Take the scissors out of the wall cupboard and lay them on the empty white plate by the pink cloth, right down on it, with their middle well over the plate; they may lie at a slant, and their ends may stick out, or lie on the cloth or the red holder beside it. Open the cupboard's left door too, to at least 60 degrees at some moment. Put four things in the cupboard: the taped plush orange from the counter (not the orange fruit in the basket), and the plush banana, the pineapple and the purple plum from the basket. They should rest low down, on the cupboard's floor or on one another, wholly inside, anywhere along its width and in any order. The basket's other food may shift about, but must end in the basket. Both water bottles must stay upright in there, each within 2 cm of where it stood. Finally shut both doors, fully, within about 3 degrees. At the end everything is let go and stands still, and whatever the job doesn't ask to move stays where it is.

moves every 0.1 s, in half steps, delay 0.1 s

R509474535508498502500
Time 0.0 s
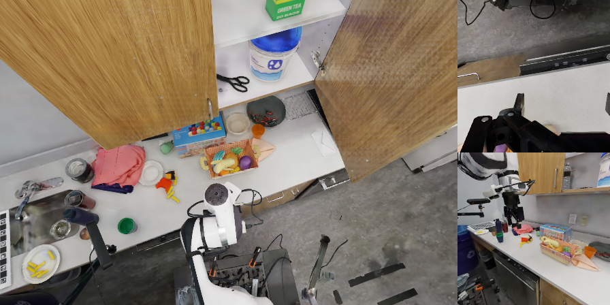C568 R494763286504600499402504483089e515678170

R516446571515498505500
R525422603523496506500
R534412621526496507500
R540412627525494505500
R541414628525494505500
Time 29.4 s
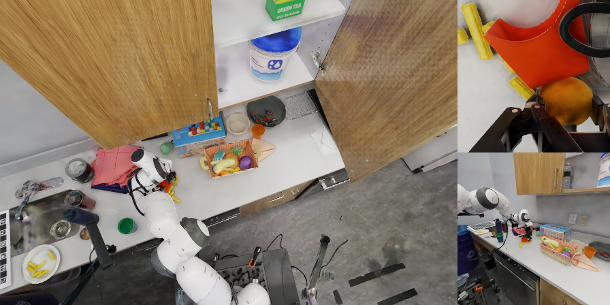C568 R418841353523597504438512578048e458730255

R491498508503500501460
R494498506
R497498502
hold
hold
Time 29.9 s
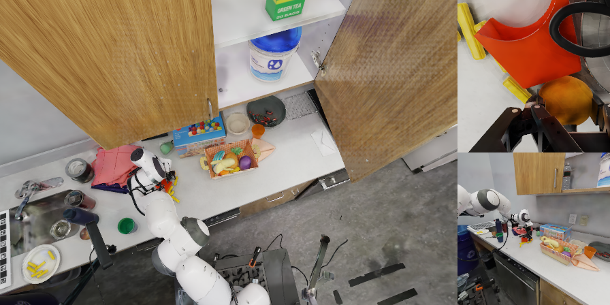C568 R417841355523597505438511578048e458731255

R493462497503500501490
R488426493503498501490
R501398487509488499490
R518378476514480496490
R542376465519472492490
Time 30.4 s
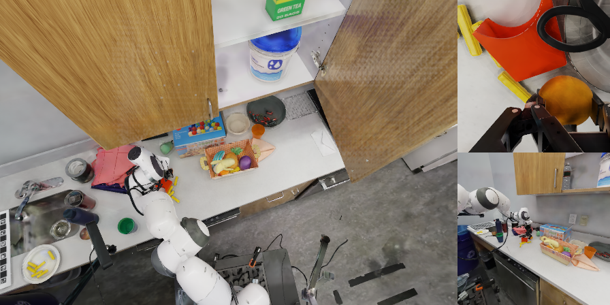C568 R414832357521597509435507576048e458726253

R557382455521466491490
R568392446521464491490
R573398440521462491490
R563428442514472493490
R549456447507482496490
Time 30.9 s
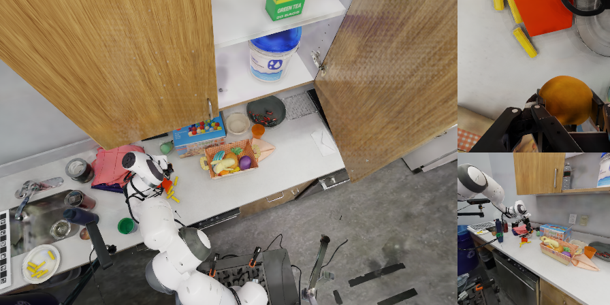C568 R420813356522594527422501563048e461709244

R535480455503490498490
R527490468502492499490
R522492476503494498490
R520490480503494498490
R519492478
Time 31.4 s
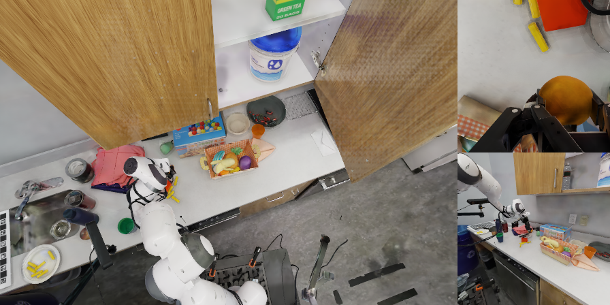C568 R421810353521593530420499559048e464702239

R519500478
R517508482
R515512490
R508510497
R502506503
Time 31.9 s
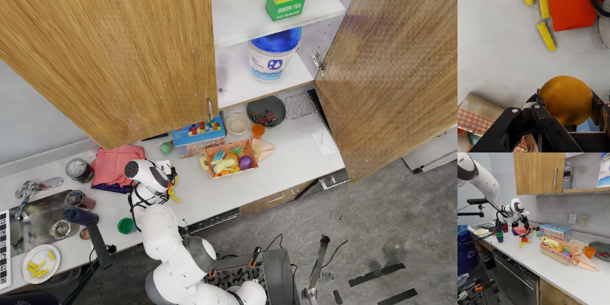C568 R424810349522593529419500559048e465699237

R498502504
R496500505
R496500505
R496500505
R496500505
R496500505
R496500505
R496500505
R496502505
R498502504
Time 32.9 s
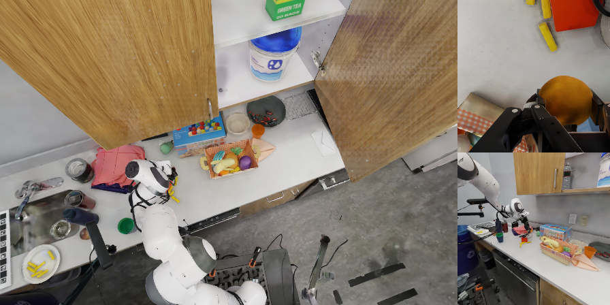C568 R424810350521593529419500558048e465699237

R499504503
R499504503
R501504502
hold
hold
hold
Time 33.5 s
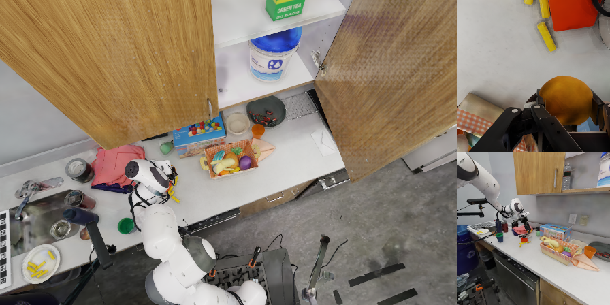C568 R424810350522593530419500558048e465699237

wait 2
R540472503500494500490
R577444504502490499490
R608420504502482499490
R625404494501478502490
R628398483502474503490
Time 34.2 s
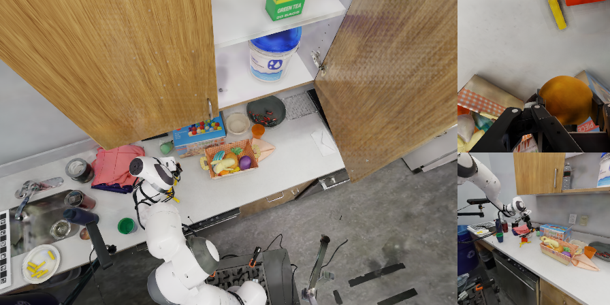C568 R433804354524592532418502557048e469696236

R627400474501474504490
R622404470501472504490
R618408468501472504490
R617410471502472506490
R616410472503470505490
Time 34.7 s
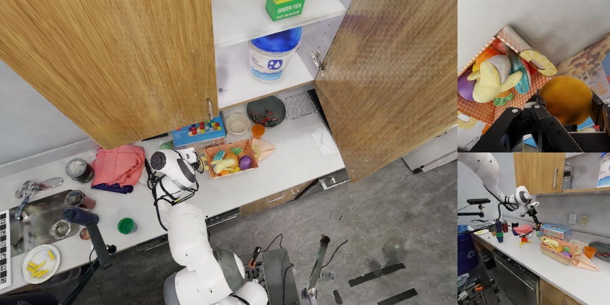C568 R460784357522590537411502546048e487684229

R612410474503470505490
R611408475505470504490
R604404477507470503490
R599400480509468503490
R590392484512468504490
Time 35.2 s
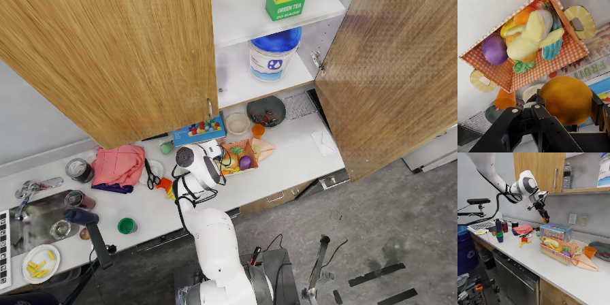C568 R481767358518589541407502536048e501677221

R585388487515466505490
R576380491518466502490
R569376493521466503490
R559372495525464502490
R552368499527464501490
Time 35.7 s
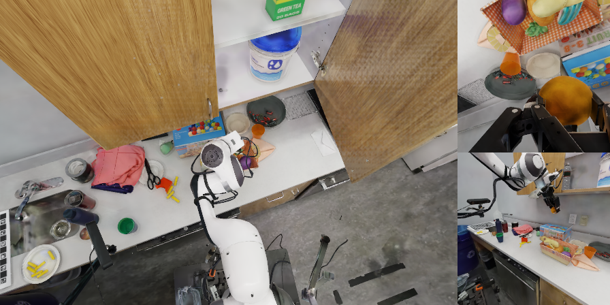C568 R499745360511585552402500521048e514675211

R547366503527464501490
R545364506529464500490
R543360510530466502490
R541358511530466502490
R538360521528466503490
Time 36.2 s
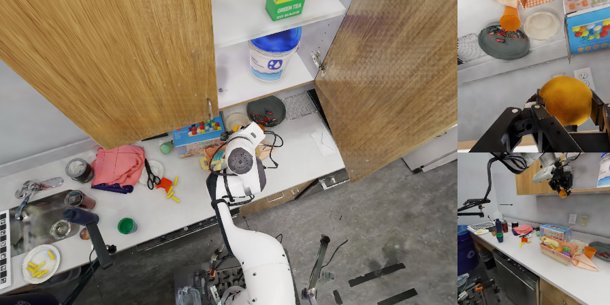C568 R512716363501573568400499502048e524675203

R531360530528464503490
R520380563525468502490
R508398593524470501490
R491436611519478500490
R479464621514488496490
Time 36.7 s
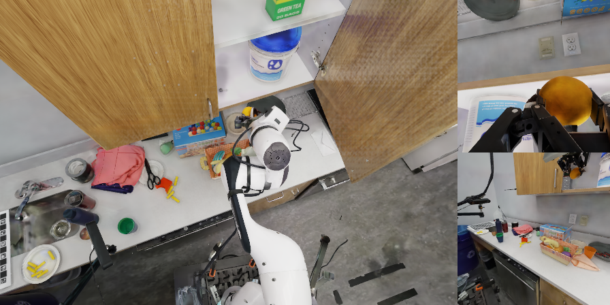C568 R519697372485563576401495484048e525676207

R476478614511496491490
R476478590510498486490
R480476561508500483490
R482484564505500485490
R490494576502500492490
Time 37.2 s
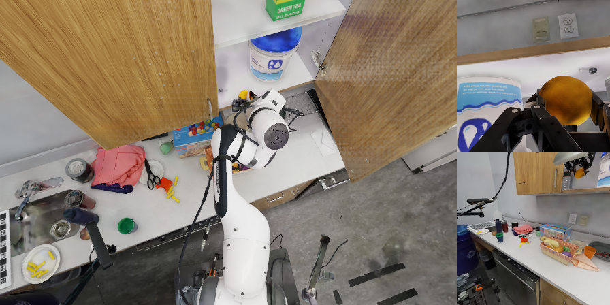C568 R514695386484560578402497482048e507677222

R497502590501498494490
R500506577500498493490
R493514584500498493490
R487516590
R485514594
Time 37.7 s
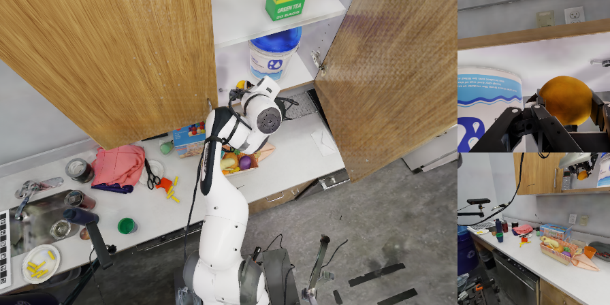C568 R512696400486561578401499483048e495685237

R489510579
R493520567
R492522553
R491522544
R493520536
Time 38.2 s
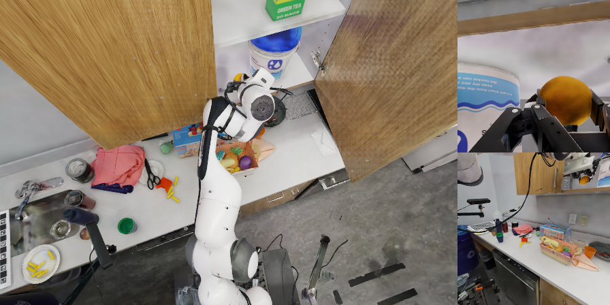C568 R511701410487562578402501483048e494693248

R494514530
R496510527
R497508524
R497506521503498505490
R497508521503498505490
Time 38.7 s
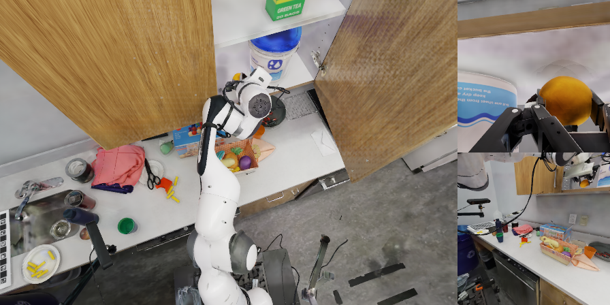C568 R510705414487562578402502482048e494697252

R497508521
R498504518503498505522
R500498514505498504522
R500494512505498504522
R499492510505498504514
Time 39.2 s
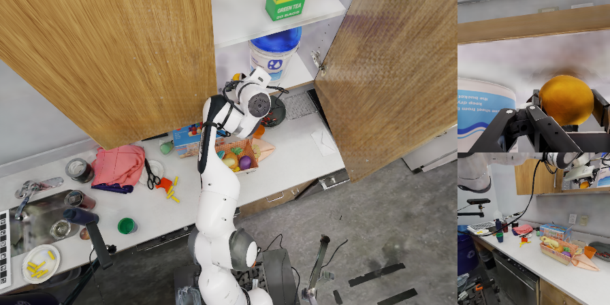C568 R509708416487562577402501482066e494698254

R498492508
R498494508
R502496506
R502496506
R502498503
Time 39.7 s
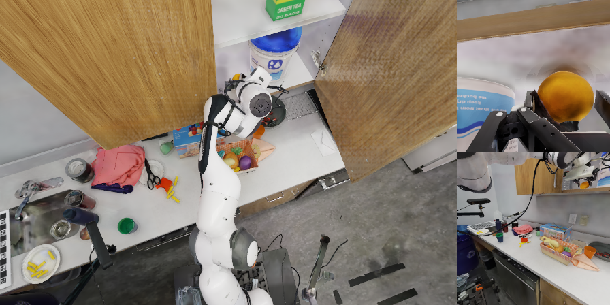C568 R509707417485561578402499482070e495699254

hold
hold
hold
hold
hold
